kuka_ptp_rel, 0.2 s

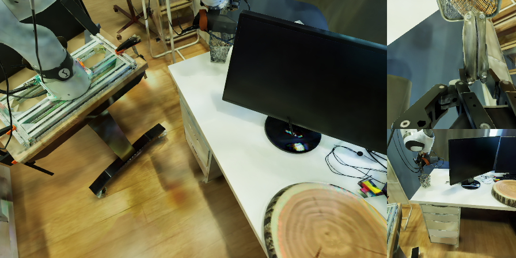R joints -7 35 68 -131 37 168 -102, 568 -264 232, 67 28 -69, -43 90 -5, 31. Camera -67 -695 733, 33 31 -89, 67 -74 -1

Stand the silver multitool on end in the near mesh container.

PTP_REL {A1 -0.53, A2 1.88, A3 0.73, A4 -0.70, A5 0.35, A6 2.03, A7 -0.55}
GRIP(0.0)
